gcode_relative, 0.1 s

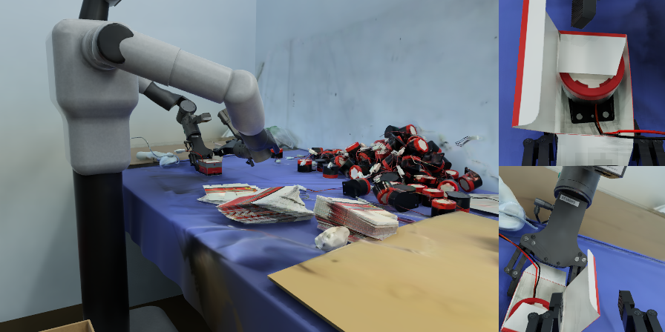R 430 122 99, 2 99 -10, 91 2 42, 48. L 396 194 21, 1 -71 -71, -100 -1 0, 58. Camera -222 -1248 314, 48 86 -18, 87 -48 0

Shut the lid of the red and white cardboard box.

T1 G91 G1 X0.5 Y0.0 Z-1.3 A-0.7 B4.1 C-0.6 S47.8
T2 G91 G1 X0.0 Y0.0 Z0.0 A0.0 B0.0 C0.0 S51.3
